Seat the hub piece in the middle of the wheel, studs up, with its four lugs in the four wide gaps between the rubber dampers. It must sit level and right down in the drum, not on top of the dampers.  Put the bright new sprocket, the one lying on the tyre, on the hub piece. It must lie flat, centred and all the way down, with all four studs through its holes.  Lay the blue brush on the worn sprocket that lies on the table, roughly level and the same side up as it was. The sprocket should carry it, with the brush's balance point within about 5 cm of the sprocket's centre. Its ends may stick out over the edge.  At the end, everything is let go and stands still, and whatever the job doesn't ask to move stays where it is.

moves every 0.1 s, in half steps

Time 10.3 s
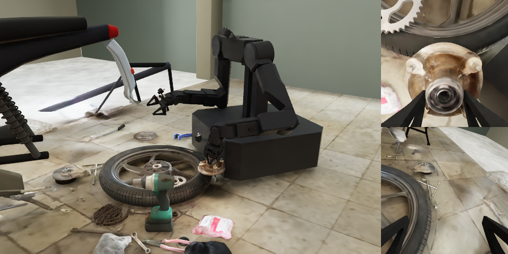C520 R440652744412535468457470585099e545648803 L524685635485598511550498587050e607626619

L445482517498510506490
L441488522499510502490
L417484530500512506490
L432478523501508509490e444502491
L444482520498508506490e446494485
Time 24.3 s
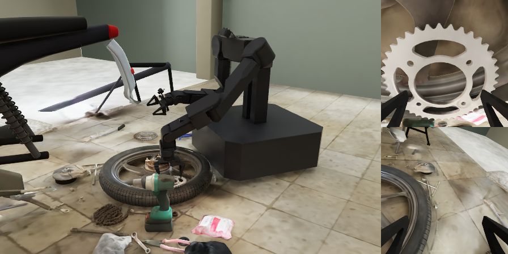C520 R440652744412535468457470585099e545648803 L474705628506599485598497520099e525607628

L494494498
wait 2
L500502500
L498506499
L499508497
L498506499
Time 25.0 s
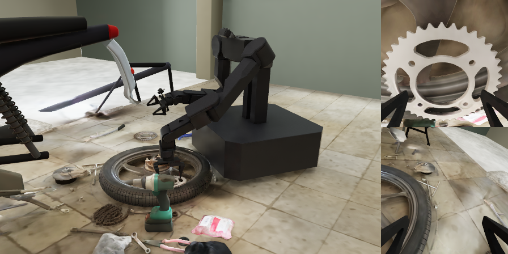C520 R440652744412535468457470585099e545648803 L474706628506599485598497520099e524607629

L498506499
L496506499
L497506501
L496504501498500499500
L496504499
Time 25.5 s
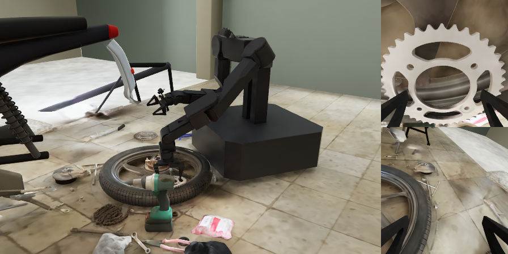C520 R440652744412535468457470585099e545648803 L474707628506599485598497520099e523607630

L496504499
L499504497
L499502497
L498504499
L498504499
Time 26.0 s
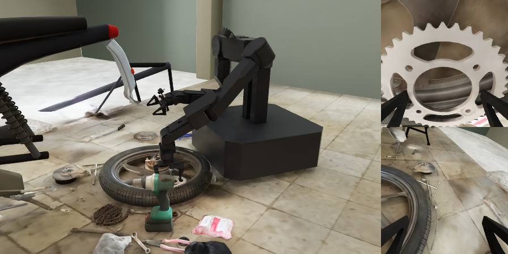C520 R440652744412535468457470585099e545648803 L474709627506599484598497520099e522608632

L497506501
L498506499
L499508497
L499508497
L501504498
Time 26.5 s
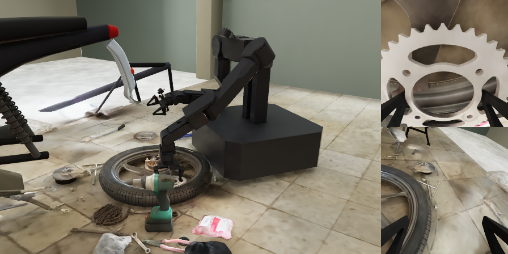C520 R440652744412535468457470585099e545648803 L474711627506599484598497520099e520608634

hold
hold
hold
L498500499500500500460
L498500499500500500460
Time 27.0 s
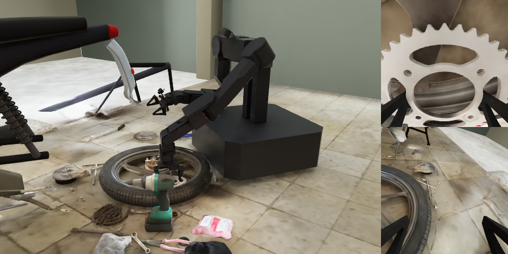C520 R440652744412535468457470585099e545648803 L474711627506599484598497520094e520608634

L500500500500500500460
L500500500500500500460
L500500500500500500460
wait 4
L499476502
L499452502
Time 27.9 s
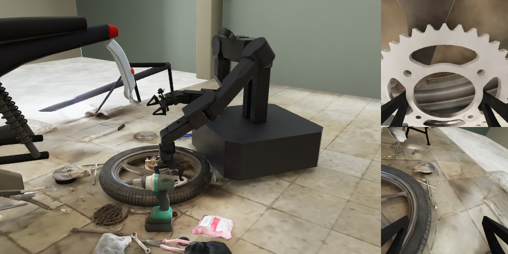C520 R440652744412535468457470585099e545648803 L475710626509598481598495520094e520608634

L488422515511490506490
L483404517509482510490
L472412537510480512490
L471432558513480511490
L471466570511482510490
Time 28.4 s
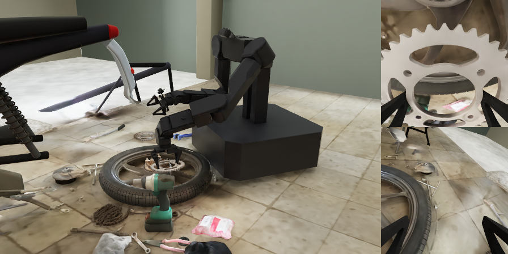C520 R440652744412535468457470585099e545648803 L471690632507599487592498538094e530608623

L469488580512486508490
L471496581511488506490
L467496586511488506490
L466492583511484506490
L467494580511484506490
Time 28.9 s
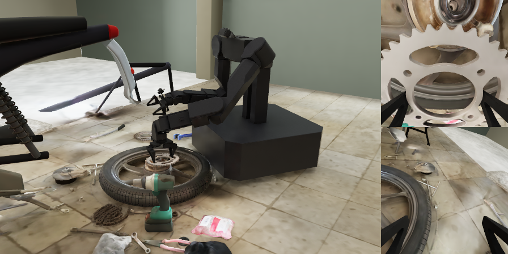C520 R440652744412535468457470585099e545648803 L464690648505600492586500551094e528613630

L469496580513486507490
L474498573511486506490
L478498562509486503490
L484498552508490503490
L485502541508494503490
